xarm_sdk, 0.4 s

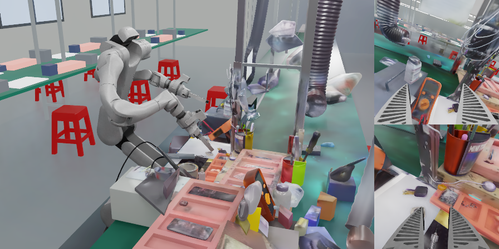R 466 -1 77, 54 32 -78, 53 -85 1, 59. L 358 275 242, 94 3 -35, 15 -94 31, 119. Camera 964 -1731 859, -32 88 -34, 94 34 0
right.set_servo_cartesian([466.2, -0.5, 76.6, 179.0, -38.7, 32.8])
right.set_gripper_position(418)
left.set_servo_cartesian([357.6, 274.9, 241.9, 138.8, -62.4, 46.6])
left.set_gripper_position(841)

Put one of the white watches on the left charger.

right.set_servo_cartesian([439.3, 45.7, 35.9, 179.7, -40.1, 36.7])
right.set_gripper_position(429)
